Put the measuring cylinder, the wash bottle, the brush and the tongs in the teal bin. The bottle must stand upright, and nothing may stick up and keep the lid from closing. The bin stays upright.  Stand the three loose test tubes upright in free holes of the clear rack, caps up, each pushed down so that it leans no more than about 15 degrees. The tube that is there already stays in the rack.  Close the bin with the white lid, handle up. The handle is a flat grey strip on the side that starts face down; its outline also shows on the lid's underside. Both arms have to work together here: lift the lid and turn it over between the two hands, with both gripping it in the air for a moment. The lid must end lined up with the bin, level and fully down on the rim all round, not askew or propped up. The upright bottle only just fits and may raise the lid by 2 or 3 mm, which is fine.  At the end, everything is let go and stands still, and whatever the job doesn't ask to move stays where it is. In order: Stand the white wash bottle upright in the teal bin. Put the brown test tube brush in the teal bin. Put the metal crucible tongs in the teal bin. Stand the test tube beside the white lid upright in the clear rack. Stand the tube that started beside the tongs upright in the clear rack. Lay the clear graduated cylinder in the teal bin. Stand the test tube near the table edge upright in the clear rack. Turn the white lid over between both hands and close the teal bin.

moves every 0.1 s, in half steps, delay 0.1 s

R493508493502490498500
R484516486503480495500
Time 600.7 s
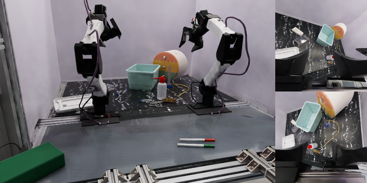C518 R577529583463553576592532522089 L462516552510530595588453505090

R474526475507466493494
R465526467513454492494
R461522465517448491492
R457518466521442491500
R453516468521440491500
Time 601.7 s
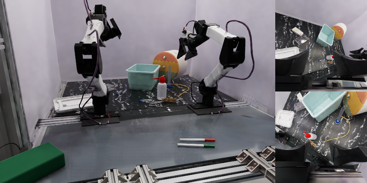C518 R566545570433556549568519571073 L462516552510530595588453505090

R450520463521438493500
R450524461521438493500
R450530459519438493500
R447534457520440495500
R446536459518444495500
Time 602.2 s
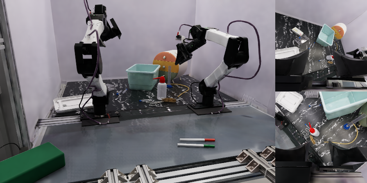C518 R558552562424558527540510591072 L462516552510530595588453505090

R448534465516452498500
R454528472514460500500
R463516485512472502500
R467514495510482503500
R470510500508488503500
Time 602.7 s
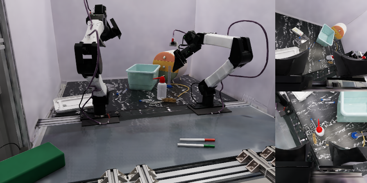C518 R552558556421559514521505598072 L462516552510530595588453505090

R472512504508492503500
R477510507506496501500
R479508509507498503500
R479506507
R479508505505498503500
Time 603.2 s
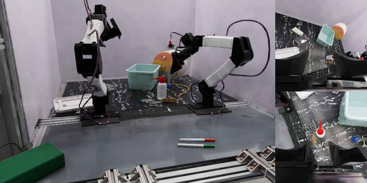C518 R549562556420559512516502599072 L462516552510530595588453505090

R480506505
R485502506
R487498506
R490496503
R490496503
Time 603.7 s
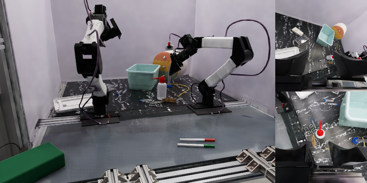C518 R547563556420559512515501599072 L462516552510530595588453505090

R492498503
R492498501
R492498501
R492498501
R492496501
R494496501
R494498501
R496498501
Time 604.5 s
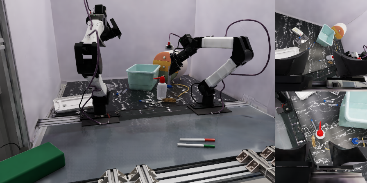C518 R547563556420558512516501599072 L462516552510530595588453505090

R496498501
R496498501
R496498501
R496498501
R496498501
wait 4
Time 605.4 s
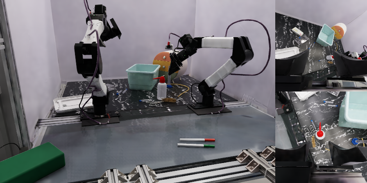C518 R546562556419558512516501599072 L462516552510530595588453505090

R482522503
R466538505
R467540507
R466532513
R466518519505506503500
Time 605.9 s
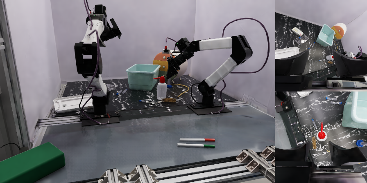C518 R543570556421561509514503599072 L462516552510530595588453505090

R464514517505504505500
R470516514505504503500
R476512514505504503500
R480508513505502505500
R481506511505502503500
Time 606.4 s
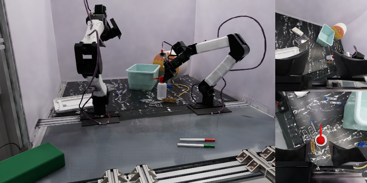C518 R537574557421560510515502599072 L462516552510530595588453505090

R483506510
R483506509
R483508509
R489504508
R493500505
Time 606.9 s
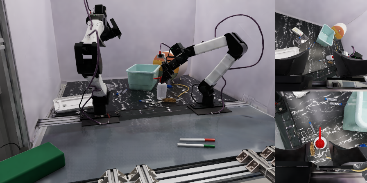C518 R535577558421560511515502599072 L462516552510530595588453505090

R497496505
R497496505
R498496502
hold
hold
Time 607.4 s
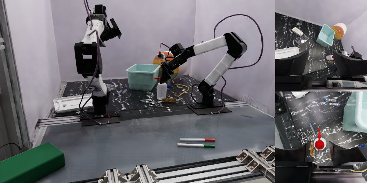C518 R534576558420559512516501599072 L462516552510530595588453505090

R500498502500500502460
R500498502500500502460
R500498502500500502460
R500498502500500502466
R500498502500500502468
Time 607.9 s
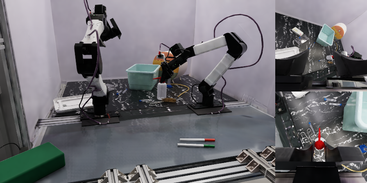C518 R534577558420559512516501599033 L462516552510530595588453505090

R500498502500500502468
R500498502500500502468
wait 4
R500466498
R500436498
R499394506503504506490
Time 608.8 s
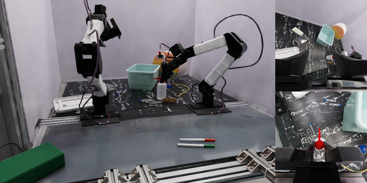C518 R534574558420560512516502599033 L462516552510530595588453505090

R494356515508508511490
R492338529513516520490
R496338539516524526490
R498344555518532528490
R495344565518536530490
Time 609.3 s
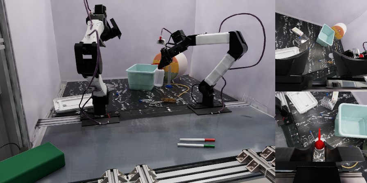C518 R531547564414546523524496597033 L462516552510530595588453505090

R490350586518542530490
R483358606517548532490
R478390616512548529490
R478410616510546527490
R480416610510544527490
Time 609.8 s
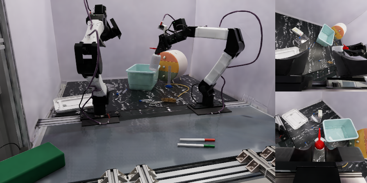C518 R527532578416535543544495590033 L462516552510530595588453505090

R486422583509534523490
R486422585512532525490
R487424591512534525490
R483428606510538525490
R487434589509532521490
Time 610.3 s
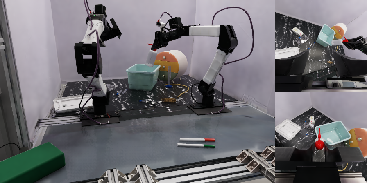C518 R523528593423529557559499581033 L462516552510530595588453505090

R487438591509534519490
R489438593507534517490
R485436605507538517490
R491446590506532515490
R493456590504532514490
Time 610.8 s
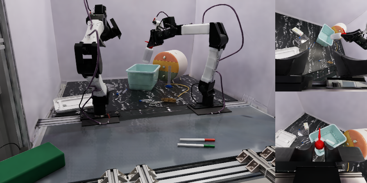C518 R518526608432527568571503570033 L462516552510530595588453505090

R495460590503532510490
R489458605503536510490
R494464588503530508490
R498480585499530504490
R501486579494530501490
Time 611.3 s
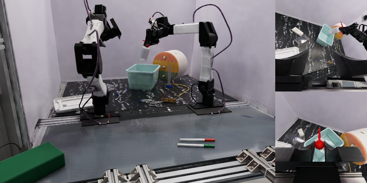C518 R514527623441527576580505560033 L462516552510530595588453505090

R500482581494530499490
R503488574494528499490
R512494553495522497490
R514496542495520497490
R515490536497518496490
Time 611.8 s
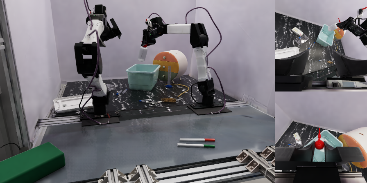C518 R511528635450532580586507551033 L462516552510530595588453505090

R511484537498516498490
R511486535500516498490
R515488532498516498490
R514490528500514498490
R514488528500514498490
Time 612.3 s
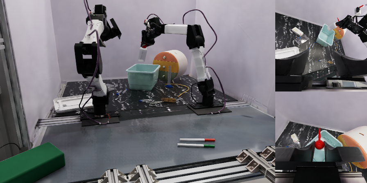C518 R510530639453535581587507548033 L462516552510530595588453505090

R514486528500514498490
R514482524502512498490
R517480520502512500490
R518482514502510500490
R518478512504510499490
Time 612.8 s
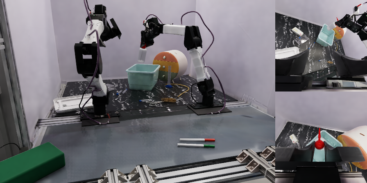C518 R509531641455537581588506546033 L462516552510530595588453505090

R518476514504510501490
R516476514504510501490
R516476514504510501490
R516476512504510501490
R516476514504510501490
R516476514504510501490
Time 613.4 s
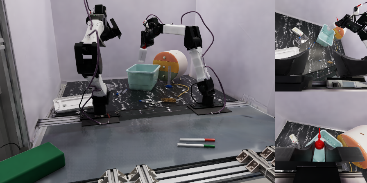C518 R510531641455538581589506546033 L462516552510530595588453505090

R516476514506508501490
R514476512506508501490
R514476514506508501490
R514476514506508501490
R514476512506508501490
R514478512506508501490
R514476512506508501490
R514478514506508501490
R514476512506508501490
R514478512506508501490
R514478514506508501490
R514478512506508501490
R514478512506508501490
R514476514506508501490
R514476512506508501490
R511502519502508498490
R507528523499508496490
R502558528495508493490
R499580533493508491490
R500568530495508493490
R500568530495508493490
R501564532495508495490
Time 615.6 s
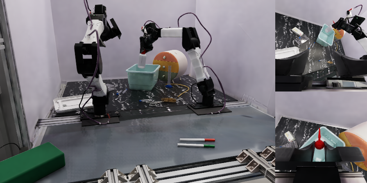C518 R508546643458547578589504545033 L462516552510530595588453505090

R500540530500508498490
R498554531497508496490
R498566531495508493490
R500552528497508494490
R500562528495508495490
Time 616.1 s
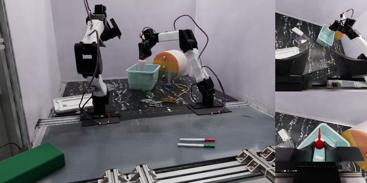C518 R506559645461553575589503545033 L462516552510530595588453505090

R498558531497506494490
R500542528499506496490
R500544528499506496490
R500538526499506496490
R500522526502506498490
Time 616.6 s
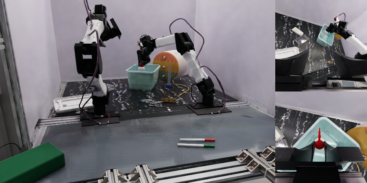C518 R505570647463558573590501544033 L462516552510530595588453505090

R500516526502506500490
R500506526504506499490
R500496528506506501490
R500488526506506501490
R501494524506506501490
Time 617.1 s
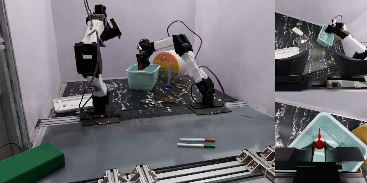C518 R505575648464560572590501544033 L462516552510530595588453505090

R503500524504506499490
R503506524502506500490
R503512524502506498490
R505512521502506498490
R507512517502506498490
